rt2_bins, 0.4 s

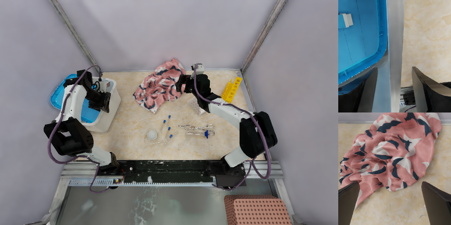R 443 -89 214, 88 37 -29, 28 -91 -30, 89. L 303 376 168, 24 -4 -97, -20 -98 -1, 49. Camera -108 -23 859, 48 3 -87, 0 -100 -3

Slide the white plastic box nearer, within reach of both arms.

0 128 128 128 128 128 128 0 128 129 128 128 128 129 255
